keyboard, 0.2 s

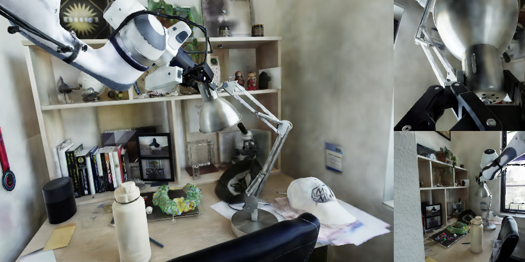R 30 5 740, 61 59 54, -72 12 68, 54. Camera 523, -1 19 98, 100 6 0

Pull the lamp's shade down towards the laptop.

> a7 f7 w5 e2 x41
